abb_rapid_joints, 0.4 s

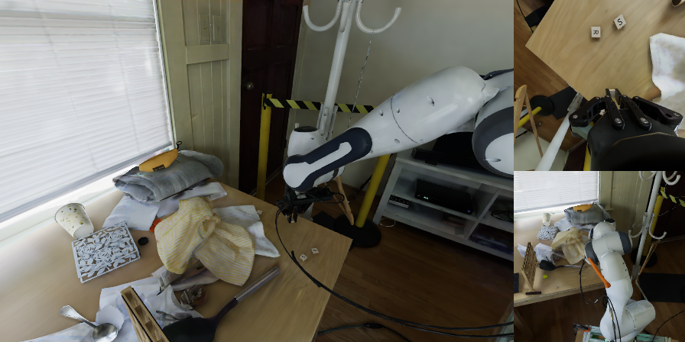R joints 37 44 -23 -98 22 137 21, 640 186 37, -1 -1 -100, 30 96 -1, 17. Camera 146 672 642, 72 -47 -52, -52 -85 5
MoveAbsJ [36.9,43.7,-23.2,-98.1,21.8,136.7,21.4], vmax, fine, tool0;
g_MoveTo 17.1;

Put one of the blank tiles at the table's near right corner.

MoveAbsJ [37.9,30.5,-22.6,-120.0,19.6,147.1,9.2], vmax, fine, tool0;
g_MoveTo 0.0;
